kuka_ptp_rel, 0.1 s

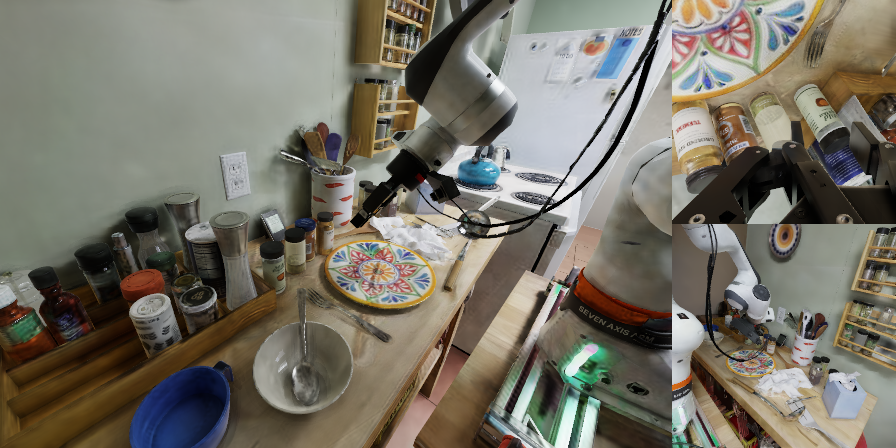R joints 10 -20 9 -161 84 151 -79, 406 176 160, 33 57 -75, -45 80 41, 40. Camera 88 566 408, 63 -63 -46, -69 -72 4

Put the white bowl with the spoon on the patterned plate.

PTP_REL {A1 1.22, A2 -0.19, A3 1.58, A4 -0.52, A5 0.85, A6 1.09, A7 4.05}
GRIP(40.2)
